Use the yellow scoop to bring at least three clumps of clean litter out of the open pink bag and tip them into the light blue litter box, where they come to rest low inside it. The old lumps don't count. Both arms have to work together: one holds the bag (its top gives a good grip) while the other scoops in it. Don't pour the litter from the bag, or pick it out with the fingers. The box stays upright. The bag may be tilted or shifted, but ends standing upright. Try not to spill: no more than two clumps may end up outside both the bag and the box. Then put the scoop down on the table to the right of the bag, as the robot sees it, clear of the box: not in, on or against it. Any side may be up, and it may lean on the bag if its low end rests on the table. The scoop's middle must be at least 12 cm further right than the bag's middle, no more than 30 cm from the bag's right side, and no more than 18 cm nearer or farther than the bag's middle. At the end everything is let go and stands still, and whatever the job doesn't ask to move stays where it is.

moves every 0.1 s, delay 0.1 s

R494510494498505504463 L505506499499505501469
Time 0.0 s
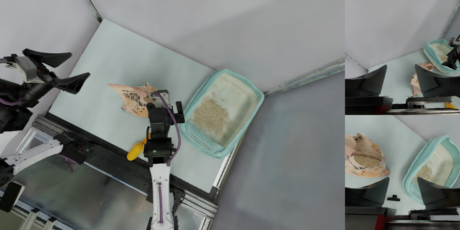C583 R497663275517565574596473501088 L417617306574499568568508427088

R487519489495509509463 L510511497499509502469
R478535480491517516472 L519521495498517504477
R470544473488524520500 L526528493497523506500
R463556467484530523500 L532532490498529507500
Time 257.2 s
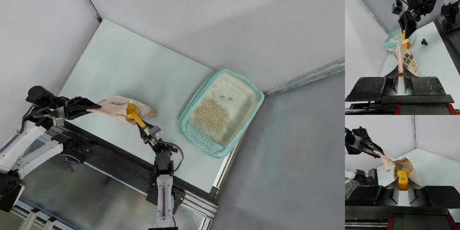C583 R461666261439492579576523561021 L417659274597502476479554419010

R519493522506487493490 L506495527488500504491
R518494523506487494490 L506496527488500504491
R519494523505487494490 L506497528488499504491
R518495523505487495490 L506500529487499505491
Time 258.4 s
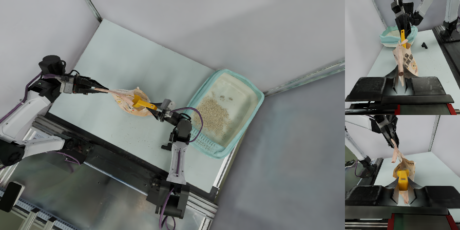C583 R470664279413494548548511587021 L424658294596504473473526407010

R511493504505500499490 L496501505497498501491
R509494504504501499490 L496501505498498501491
R509494504504501499490 L496501505498498501491
R508495504504501499490 L496501505
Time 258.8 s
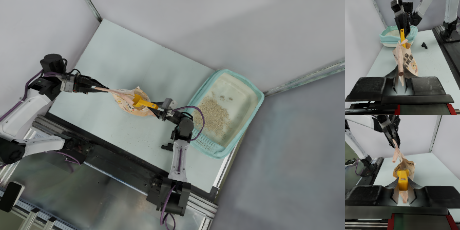C583 R471664280412493547546510588021 L424658294596505473472526407010

R508495504504501499490 L496501505
R507495504504502499490 L496501505
R506496504503502499490 L496501504
R504497503 L496501504
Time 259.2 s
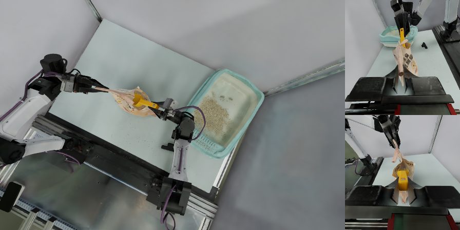C583 R472663280411493546545508589021 L424658294596505473473526407010

R503499503 L496501504
R501500502 L497501504
L497501504
L497501504
L497501504
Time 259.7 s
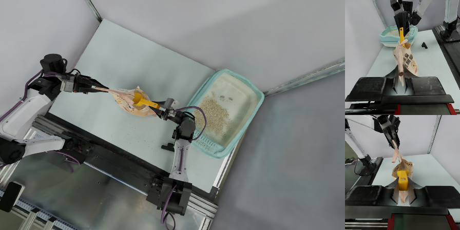C583 R473662280412493546546507589021 L424658294596505473473526407010

L497501504
L496501504
L496501504
L497501504
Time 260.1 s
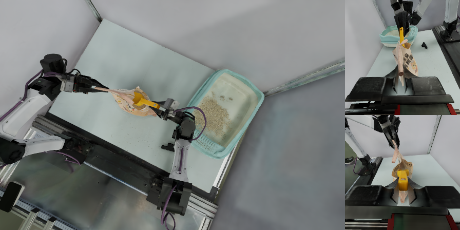C583 R473662280412493546546506589021 L424658294596505473473526407010

L497501504
L497501504
R503498500 L497501504
R505496499500502501490 L496501504
R508492496502502501490 L497501504
R512488494504503501490 L497501504
R514484491507503500490 L496501504
R513482487509502500490 L496501504
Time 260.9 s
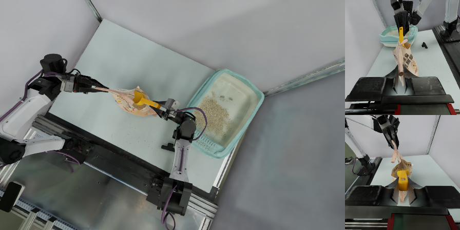C583 R475661281412492548547504588022 L424658295596505473473526407011

R508482483510502499490 L496501504
R506481480512502497490 L497501504
R505479478513504496490 L497501504
R504477477514505495490 L497501504
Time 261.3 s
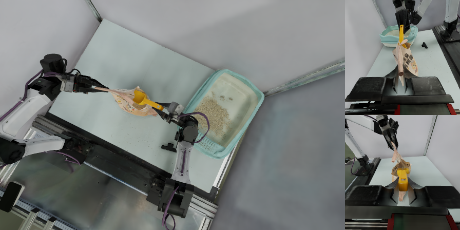C583 R478660278414490550550501587021 L424658295596505473473526407011

R502476477515507495490 L497501504
R501476478515508494490 L497501503
R503477477514509495490 L497501503
R505478476513509494490 L497501503
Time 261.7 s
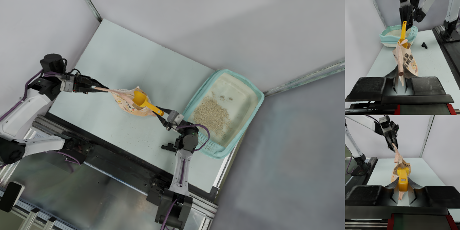C583 R478656273417489554555493583022 L424658294596504473472525407011

R508480476512510495490 L497501504
R510485476510510497490 L498501504
R510490475508510499490 L498500503
R508494473506509500490 L499500503
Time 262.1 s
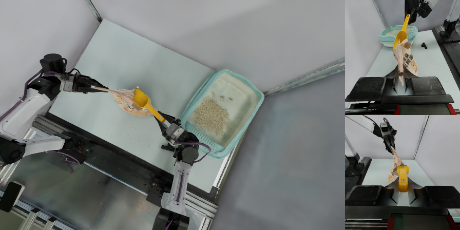C583 R482651267423486562564483575022 L424658295596504473473525407010

R505493470506509502490
R505492467506509504490
R506491464507510507490
R506489463507511509490
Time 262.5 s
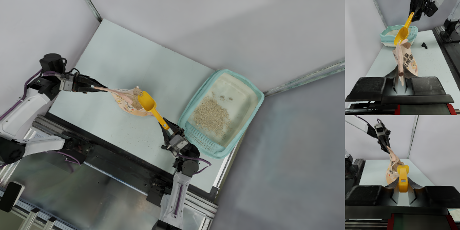C583 R487651259433483572574483565022 L423658295596504473473524407010

R506487461507511511490
R506484460507511513490
R504482464508509512490
R501484469507507511490
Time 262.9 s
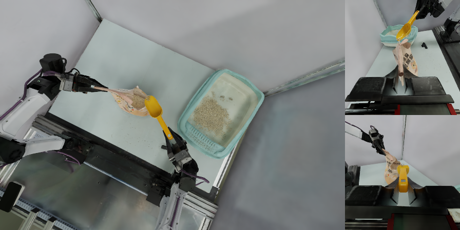C583 R492651250448475582585490551022 L423658295596504473473524407010

R496486479506502507490
R493489486504499504490
R491491491504497502490
R490494492503496501490
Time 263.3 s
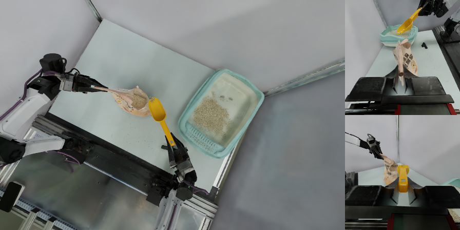C583 R495649245456469585589494544022 L423658295596504473473524407010

R490494492503496501490
R489494492503496500490
R490494493503496500490
R491494494503496499490
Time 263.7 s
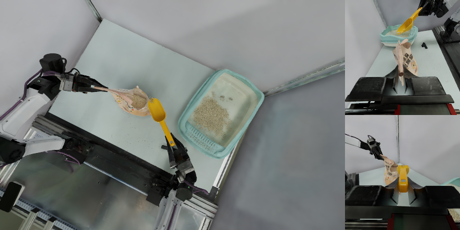C583 R494649244457468584589496545021 L423658295596504473473524407010

R494496496503497499490
R495500498
R496502499
R498504501
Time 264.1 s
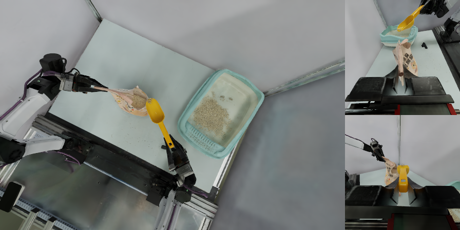C583 R493647243455465582589494545021 L423658295596504474473524407010

R498504501
R498503501
R499502501
R499501500
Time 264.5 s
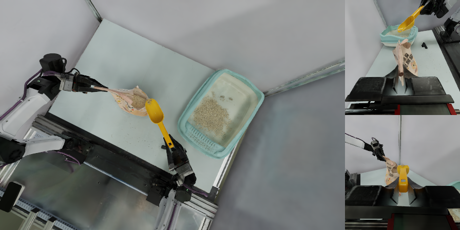C583 R493647243454466582588494547021 L423658295596504474473524407010

hold
hold
hold
hold
hold
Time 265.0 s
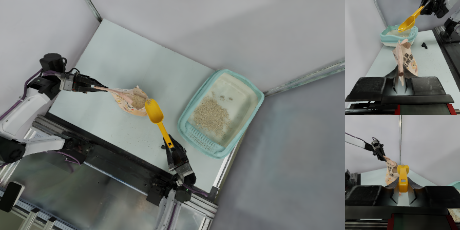C583 R492647243454466582588494547021 L423658295596504474473524407010

hold
R505500501499502500490
R509500501
R517500501499504501490
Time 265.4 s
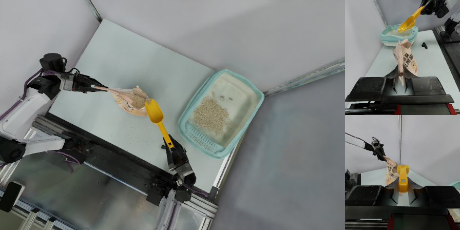C583 R493648243454466582588494547021 L423658295596505474474524407010

R523498501499506502490
R532497501499508502490
R534494500500508502490
R539494501501511501490
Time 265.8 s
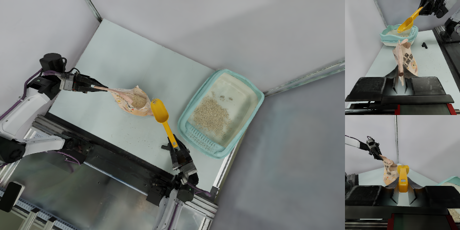C583 R499650243460468586591498542021 L423658296596505474474524406010

R542493502503513501490
R547493502505518499490 L501500501499500500491
R552494504505521498490 L501500502
R557498506506526497490 L502500505497500500491
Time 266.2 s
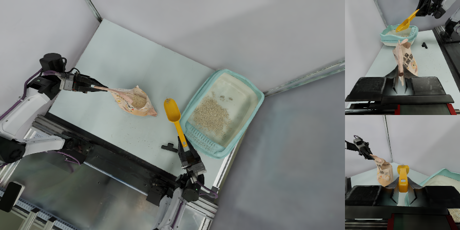C583 R510653244471470591595503531021 L423659296596505474474523406010

R559502508506530496490 L502500507497500500491
R561508511504532496490 L503500509496501501491
R562512511503534496490 L503501510495501501491
R563518513500535496490 L503501511495501501491
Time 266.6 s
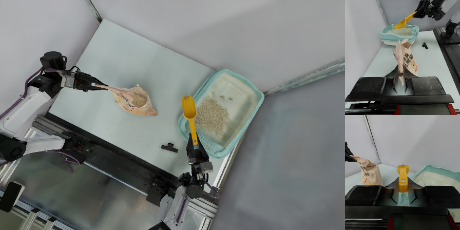C583 R523657247492469595600503509021 L424659298597506475475519405010

R563522515498534497490 L503500509496501500491
R561524517495531497490 L502500508496501500491
R559522519494529497490 L502500509496501500491
R559516522492525497490 L502500510496501500491
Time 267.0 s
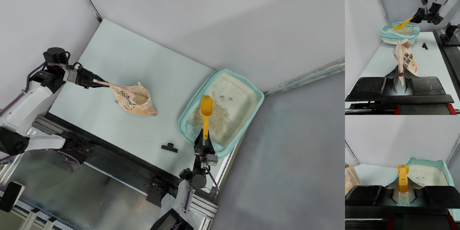C583 R538668251519477595598504481021 L425660302597506475475513404010

R556514523490522498490 L502500510496501500491
R553512524486517500490 L502500510496501499491
R549512525483514503490 L502500510496501499491
R544511525480510505490 L501499509497501499491
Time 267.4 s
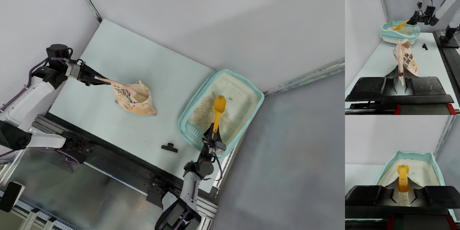C583 R553675258537489592593502463021 L426661305597507476475508403010

R539512525478507507490 L501499509497501499491
R533511524476505509490 L501499507498501498491
R529510523475503510490 L500498505499501498491
R526507521476502510490 L500498504
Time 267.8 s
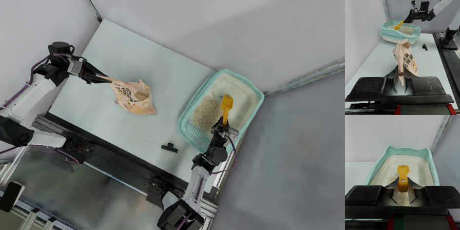C583 R565676268543511590590501457021 L427661307597508476476503403010

R522505520476500510490 L499498503
R518505518477500510490 L499497503500502497491
R516504517477499510490 L499497503500502497491
R513501516479499509490 L500498503
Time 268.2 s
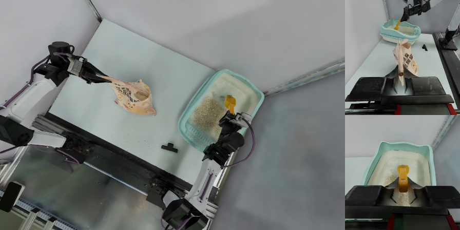C583 R571675274542530586590501456021 L427661307597507476476502403010

R512499515480499508490 L500498502
R510498513481498508490 L500498502
R510496512481498508490 L499498502
R509496510483498507490 L499498501
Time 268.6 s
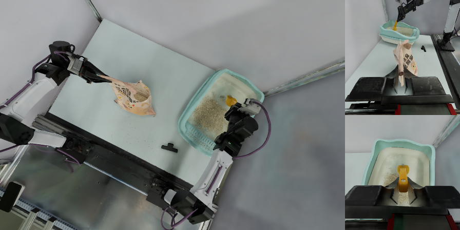C583 R576673282537550578590501457022 L427661308597505474474500403010

R507496508484498507490 L499498501
R503499504486498506490 L500498501
R502500503488498505490 L500498501
R499502499491499503490 L500498501
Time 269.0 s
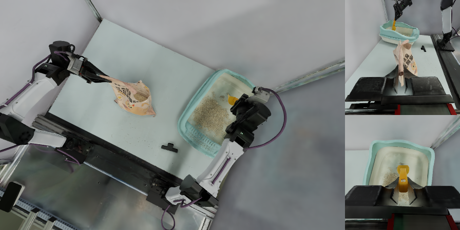C583 R580671285534560572590501457021 L427661308597505474474500403010

R498501497494499502490 L500498501
R498499497496499500490 L500498501
R501494500
R503491503501499497490
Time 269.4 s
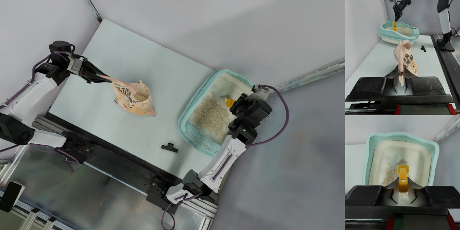C583 R579674284531567567590502457021 L427661308597505474474500403010

R503491504502499497490
R503492503502499497490
R503494503502499498490
R502495503
